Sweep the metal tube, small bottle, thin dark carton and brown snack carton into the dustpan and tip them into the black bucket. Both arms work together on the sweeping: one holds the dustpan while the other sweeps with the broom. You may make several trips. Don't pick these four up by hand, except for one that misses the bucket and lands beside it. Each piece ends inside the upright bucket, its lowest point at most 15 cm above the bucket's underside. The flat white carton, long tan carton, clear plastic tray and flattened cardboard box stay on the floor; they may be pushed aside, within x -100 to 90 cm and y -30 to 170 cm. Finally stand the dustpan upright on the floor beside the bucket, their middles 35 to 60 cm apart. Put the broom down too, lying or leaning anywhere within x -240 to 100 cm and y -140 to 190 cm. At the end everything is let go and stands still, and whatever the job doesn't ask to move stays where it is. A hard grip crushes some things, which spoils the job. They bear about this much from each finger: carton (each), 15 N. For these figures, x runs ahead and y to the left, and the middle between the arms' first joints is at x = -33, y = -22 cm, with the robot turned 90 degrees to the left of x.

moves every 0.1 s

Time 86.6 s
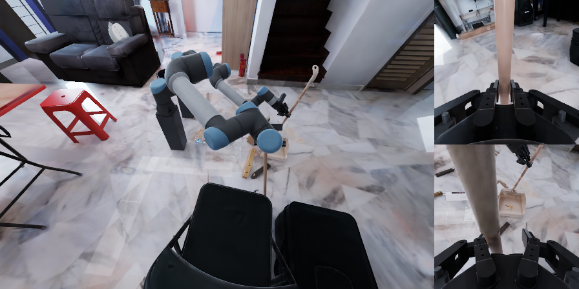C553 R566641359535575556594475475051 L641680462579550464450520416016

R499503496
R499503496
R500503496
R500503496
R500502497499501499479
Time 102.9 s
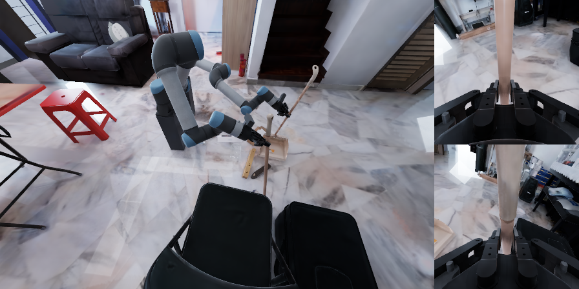C553 R563638358590540485498468405017 L641680462579550464450520416016

R496487520500495500490
R494487523500494500490
R492489523500493500490
R491490523500493500490
R491492520500494500490
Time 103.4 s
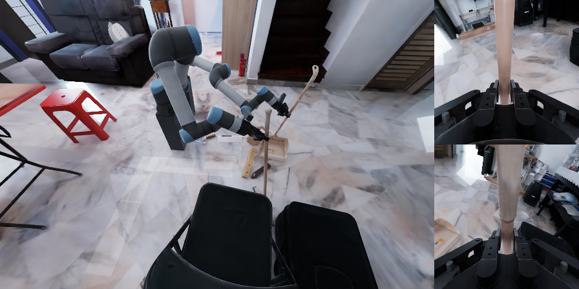C553 R561633363591540490504468405017 L641680462579550464450520416016

R490492519500494501490
R489492519500493501490
R488492519501493501490
R488491520501492501490
R488492519501492501490
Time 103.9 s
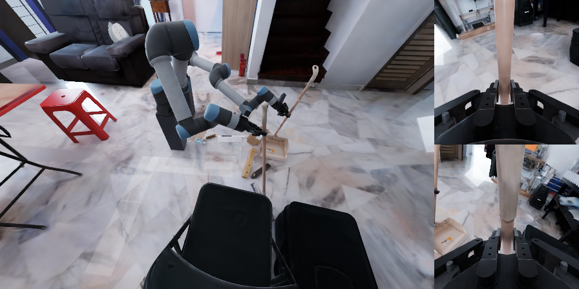C553 R558630369591540496511467406017 L641680462579550464450520416016

R488492519500491501490
R488491519500490501490
R487491520499489502490
R487491520499489502490
R490493522499487503490
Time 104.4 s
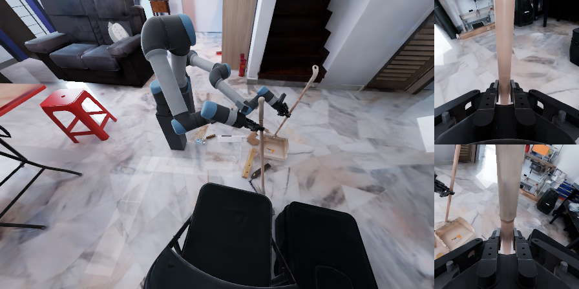C553 R555626374591542505521467408017 L641680462579550464450520416016

R492495524498486504490
R495497525498485505490
R497499526497484505490
R499500527497483506490
R501501528497483506490
